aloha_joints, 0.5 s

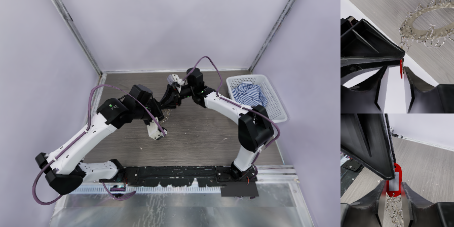R joints 33 104 78 13 -78 -13, 272 73 259, -37 93 -4, 93 37 -1, 22. L joints -44 71 79 -59 5 110, 253 86 277, 39 -50 -78, -28 74 -61, 24. Camera -112 15 856, 49 2 -87, 0 -100 -3
[-0.765, 1.244, 1.379, -1.026, 0.087, 1.924, 0.27, 0.583, 1.817, 1.360, 0.220, -1.362, -0.227, 0.25]

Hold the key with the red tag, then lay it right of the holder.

[-0.766, 1.248, 1.352, -1.012, 0.074, 1.898, 0.27, 0.583, 1.817, 1.360, 0.220, -1.362, -0.227, 0.00]
